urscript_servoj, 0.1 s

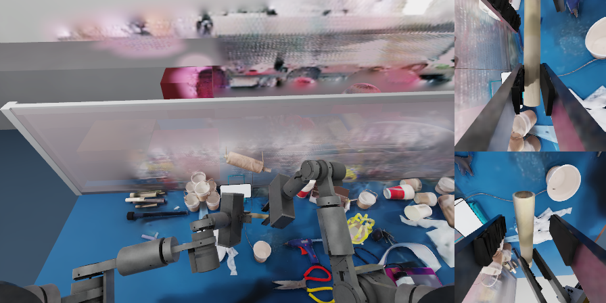R joints 120 -101 -80 -87 -5 111 107, 465 -138 204, 3 31 -95, -99 10 0, 48. L joints 61 98 -26 -76 5 69 21, 469 -68 204, 48 -48 -73, -81 8 -59, 15. Torso joints 194. Base. Camera 59 0 960, 71 1 -71, 0 -100 -1
servoj([2.0918, -1.7587, -1.3948, -1.5116, -0.0812, 1.9316, 1.8669]) # right
rq_move(129) # right
servoj([1.0669, 1.7142, -0.4542, -1.3214, 0.0820, 1.1983, 0.3613]) # left
rq_move(214) # left
set_torso([0.194])
set_base([0.000, 0.000, 0.0000])

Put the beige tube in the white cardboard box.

servoj([2.0993, -1.7533, -1.4035, -1.5066, -0.0747, 1.9363, 1.8745]) # right
rq_move(144) # right
servoj([1.0630, 1.7204, -0.4532, -1.3182, 0.0814, 1.2006, 0.3604]) # left
rq_move(229) # left
set_base([0.000, 0.000, 0.0001])
